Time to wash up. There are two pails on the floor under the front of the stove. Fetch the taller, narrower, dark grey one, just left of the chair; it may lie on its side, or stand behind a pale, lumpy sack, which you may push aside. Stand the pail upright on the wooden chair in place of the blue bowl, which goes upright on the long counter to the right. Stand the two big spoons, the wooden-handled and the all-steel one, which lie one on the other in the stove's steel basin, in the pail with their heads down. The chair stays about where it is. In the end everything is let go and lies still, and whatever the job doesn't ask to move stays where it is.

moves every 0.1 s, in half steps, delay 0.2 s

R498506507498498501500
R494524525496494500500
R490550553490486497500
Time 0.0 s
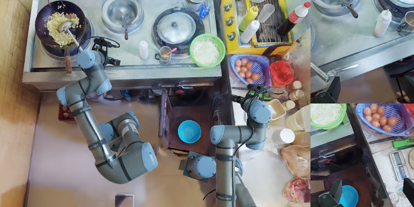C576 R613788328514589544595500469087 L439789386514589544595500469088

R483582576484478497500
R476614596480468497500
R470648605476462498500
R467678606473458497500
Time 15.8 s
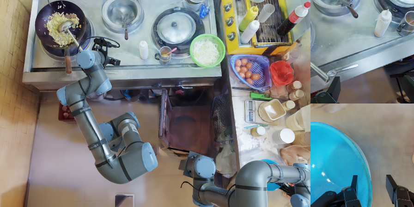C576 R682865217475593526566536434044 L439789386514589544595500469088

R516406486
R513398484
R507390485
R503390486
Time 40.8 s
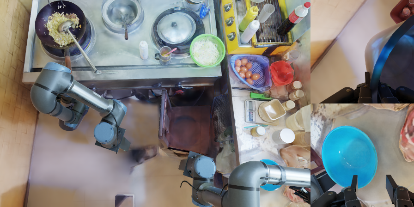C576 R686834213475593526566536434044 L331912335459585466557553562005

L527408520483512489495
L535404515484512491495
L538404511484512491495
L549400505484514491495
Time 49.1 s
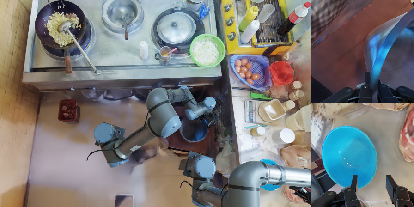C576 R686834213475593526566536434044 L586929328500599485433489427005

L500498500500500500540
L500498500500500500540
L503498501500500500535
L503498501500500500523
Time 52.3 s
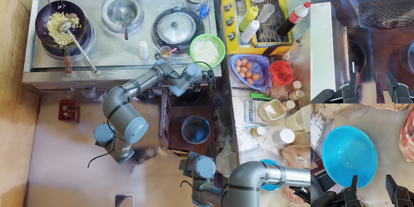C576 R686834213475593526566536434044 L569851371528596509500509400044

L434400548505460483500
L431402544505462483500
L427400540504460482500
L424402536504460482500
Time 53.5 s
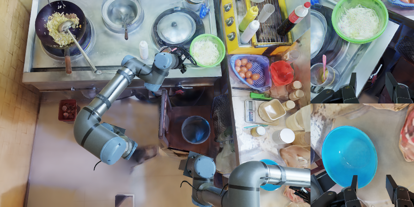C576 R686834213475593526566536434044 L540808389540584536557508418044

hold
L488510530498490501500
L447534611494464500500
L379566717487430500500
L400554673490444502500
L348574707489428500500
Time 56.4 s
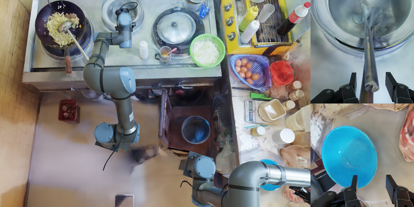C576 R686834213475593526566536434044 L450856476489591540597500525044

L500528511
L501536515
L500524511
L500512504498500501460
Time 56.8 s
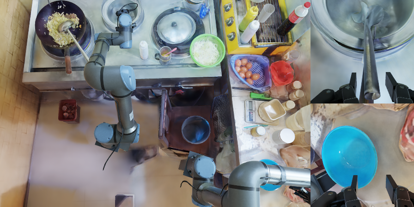C576 R686834213475593526566536434044 L450860478489591540597500525044

L500504500498500501460
L500504500498500501460
L502506499500500500473
L502504499500500500480
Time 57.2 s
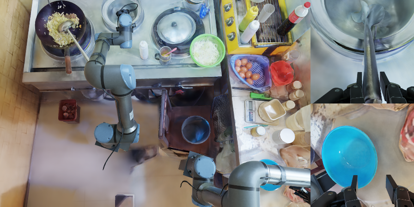C576 R686834213475593526566536434044 L449862478489591540597500525024

L502504499500500500480
L502504499499500498480
hold
hold
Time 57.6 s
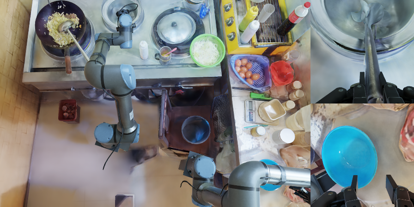C576 R686834213475593526566536434044 L450862479489591540597500525020

hold
hold
L500476494
L500452489
L515416484499500498490
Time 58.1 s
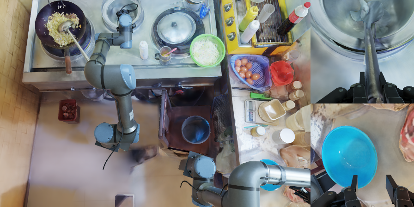C576 R686834213475593526566536434044 L450863478490591540597500525020

L529394487500500494490
L550380486498498488490
L561380486497496486490
L570380481496496484490
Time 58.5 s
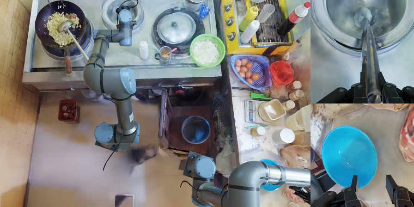C576 R686834213475593526566536434044 L454847475493592538597497526018

L570382476496496484490
L569382468496496482490
L568384464494496483490
L565384457494496483490
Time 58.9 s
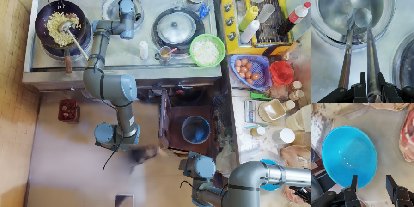C576 R686834213475593526566536434044 L465829472500594535595490529018

L564386453494496485490
L561388446494496485490
L560388442493496486490
L555390435493494486490
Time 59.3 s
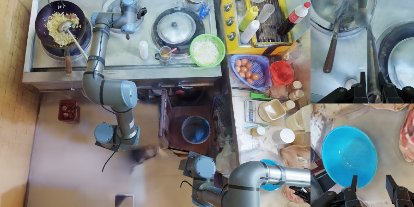C576 R686834213475593526566536434044 L477808463509595530593481532018

L554390431493494486490
L552394426493494486490
L551394424493496486490
L547398419491496488490
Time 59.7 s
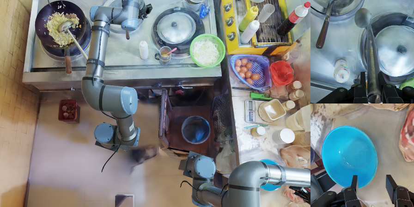C576 R686834213475593526566536434044 L486791452516595526590475537018

L544400416491496488490
L542402410491496488490
L539404409491494488490
L525436440495496493490
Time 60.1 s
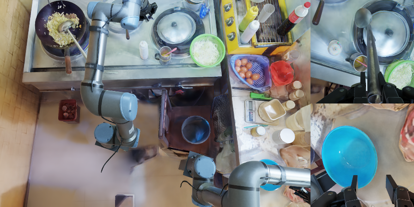C576 R686834213475593526566536434044 L494774438522595520587471541018

L511470472
L501494497
L501494497
L501494497
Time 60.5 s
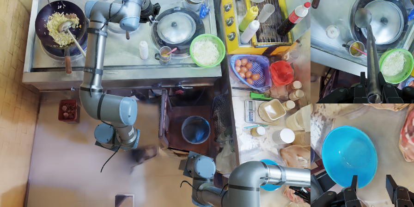C576 R686834213475593526566536434044 L498765429525595518584469544018

L501496497
L501496497
hold
L516502486499504498490
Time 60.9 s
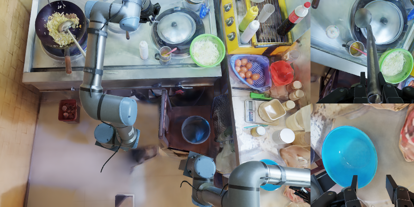C576 R686834213475593526566536434044 L498764428526595518584469544018

L558510443499514496490
L613524380493526494490
L656538311491538493490
L673550251488548491490
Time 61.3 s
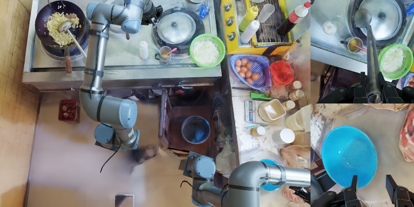C576 R686834213475593526566536434044 L504766422528595516586468540018

L612534323492534495490
L601540294492538495490
L591554249488544496490
L579552273490538495490
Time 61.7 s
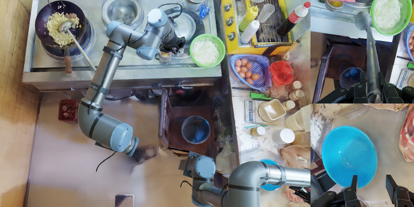C576 R686834213475593526566536434044 L530773386534594503592466519018

L548550276489538498490
L528560257489540498490
L522552281489538498490
L499548311490532497490
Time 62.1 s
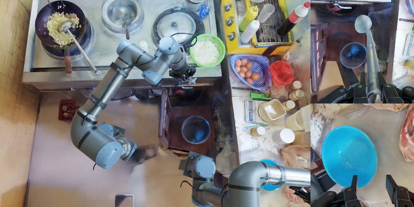C576 R686834213475593526566536434044 L542782344535593488594465499018

L484548323491530499490
L473560293489536500490
L475536375494522500490
L489516447497510499490
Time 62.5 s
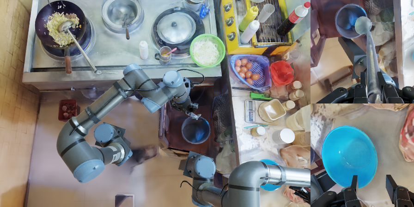C576 R686834213475593526566536434044 L542792305531591474591463479018

L497504486
L500500500
hold
hold
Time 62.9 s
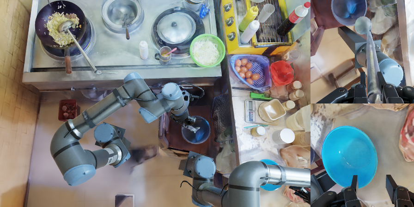C576 R686834213475593526566536434044 L539795294530591470589462474018

hold
L510512505499500503490
L531548514502502506490
L560602525504508511490
L581660530508512516490
L593710526508516521490
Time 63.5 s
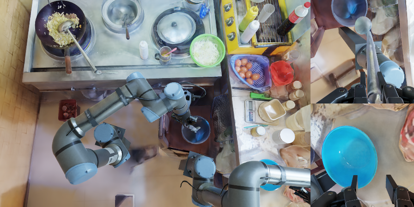C576 R686834213475593526566536434044 L544803296527592471589465472018

L590748514510516522490
L575776496513518523490
L552788479515518522490
L524784466515520522490
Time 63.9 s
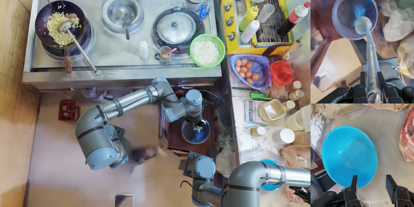C576 R686834213475593526566536434044 L561845299512596475590479461018

L500762460511518519490
L480724458511516517490
L474672465509512514490
L478608476507508508490
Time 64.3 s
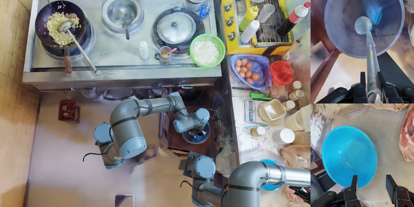C576 R686834213475593526566536434044 L563892293497598482586493450018

L488550490503504503490
L494514496
L496506500
L496504500
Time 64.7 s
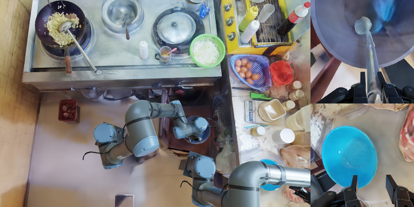C576 R686834213475593526566536434044 L561905290494599485585497447018

L496504500
L496504500
L496504500
L496504500
L497504499
L497506499
L497508499
L497510499
L500500500
hold
L500498500
hold
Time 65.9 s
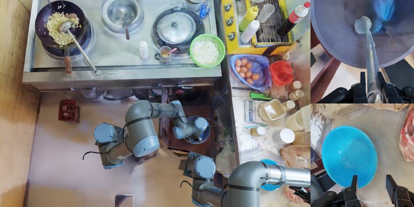C576 R686834213475593526566536434044 L561906290494599485585497447018

hold
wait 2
L500500500499500498522
L500500500499500498522
L500500500499500498522
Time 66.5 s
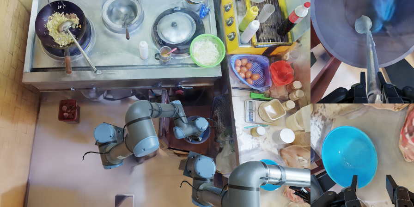C576 R686834213475593526566536434044 L561905290493599485585498447018

L498498501500500500513
hold
hold
hold
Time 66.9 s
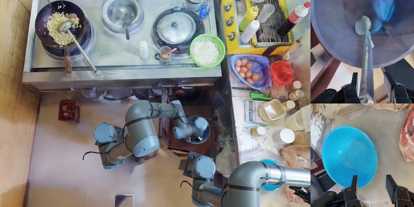C576 R686834213475593526566536434044 L561905290494599485585497447040

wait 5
L503478501
L506456504
L509422512
L509406520501498497500
L514396544504494492500
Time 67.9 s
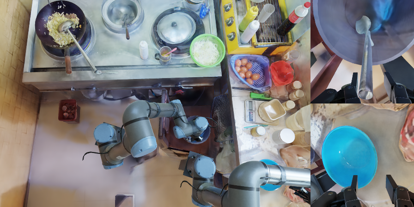C576 R686834213475593526566536434044 L561900290494599485585497447040

L518402566504490488500
L520408584505486485500
L517412587505486485500
L513414589507486485513
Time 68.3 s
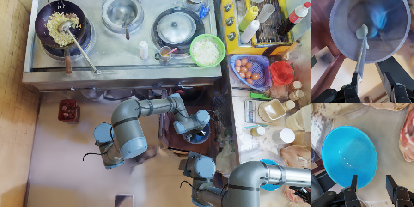C576 R686834213475593526566536434044 L563883299499599486587494450040

L510414592507486485513
L505416594509486484512
L501416596509484484500
L494416594509486484500
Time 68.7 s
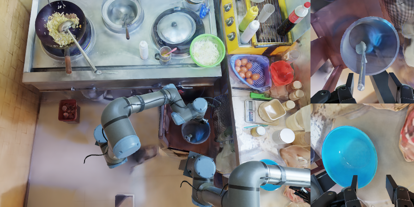C576 R686834213475593526566536434044 L566867315510599491590487458053

L491416593509484484500
L487416592510486486500
L484416591510484486500
L478414591512486485500
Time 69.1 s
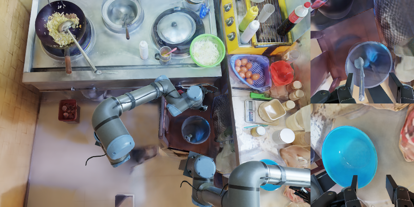C576 R686834213475593526566536434044 L564852332520598498592480466053

L472414587512484485500
L469412584512486487500
L465412583512484487500
L460412583512484487500
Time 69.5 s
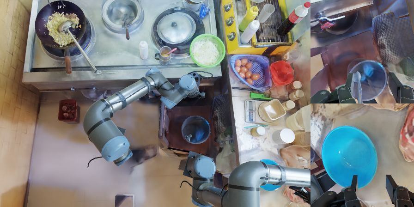C576 R686834213475593526566536434044 L559835350530595509593473474053

L457412580512484487500
L453412575513486489500
L450410572515486488500
L444410568515484488500
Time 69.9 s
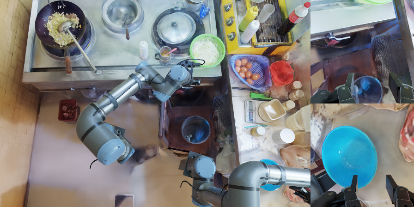C576 R686834213475593526566536434044 L553821363535592518593469480053

L439410567515484488500
L437410561516484490500
L435410560516484490500
L430410553516484490500
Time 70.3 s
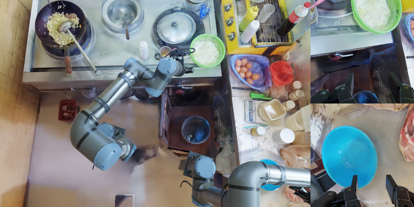C576 R686834213475593526566536434044 L541803377540586532592463486053

L428410552516484490500
L453442530511490494500
L481474513506496498500
hold
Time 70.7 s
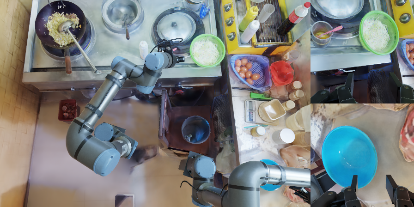C576 R686834213475593526566536434044 L530789385541581542591459491053

hold
L491516529500498504500
L458554605501494515500
L401610707501490527500
